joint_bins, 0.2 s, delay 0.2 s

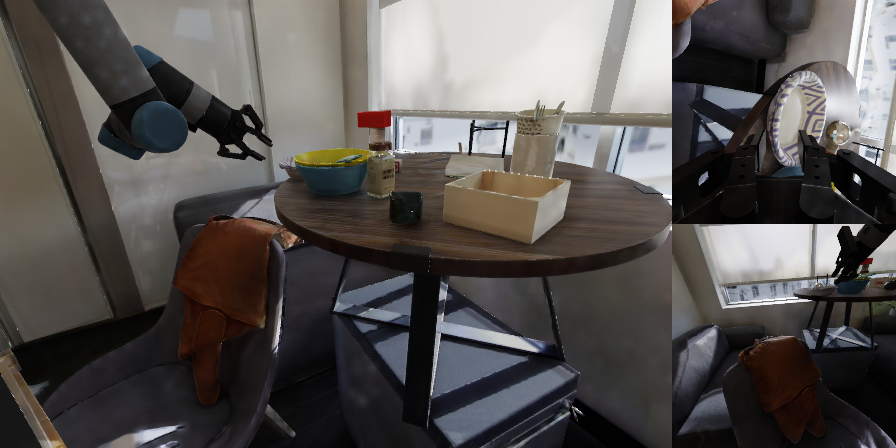R joints -190 -61 130 -210 -96 -85, 612 4 89, 74 -23 -63, 60 -19 78, 30. Camera 72 -612 203, 74 56 -37, 58 -81 -5

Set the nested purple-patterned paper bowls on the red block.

128 128 128 128 128 128 89
